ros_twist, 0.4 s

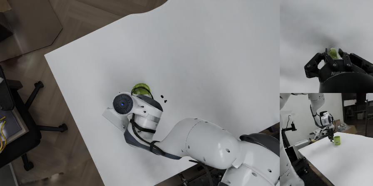R 600 281 53, 1 -7 -100, 92 38 -1, 52. Camera 526 274 1249, 9 -4 -100, -48 -88 0

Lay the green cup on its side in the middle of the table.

twist: {linear: {x: 0.001, y: -0.001, z: 0.000}, angular: {x: 0.00, y: 0.00, z: 0.00}}
gripper: {position: 0.052}
